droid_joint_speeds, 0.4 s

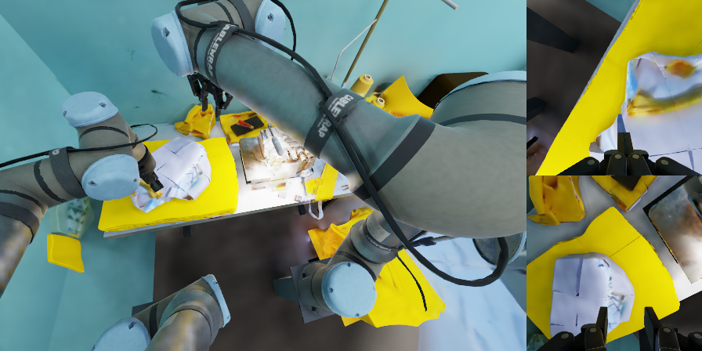R joints -56 -103 -79 -85 101 69, 547 17 320, -6 16 -99, -57 -81 -10, 40. L joints -74 -79 -126 -67 89 -105, 394 219 168, 0 0 -100, 86 52 0, 0. Camera 69 4 740, 46 -19 -86, -22 -97 10

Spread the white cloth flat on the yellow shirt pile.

[-0.01, 0.14, -0.12, 0.01, -0.08, -0.10, 0.55, -0.04, 0.04, -0.08, 0.04, 0.00, 0.01, 1.00]
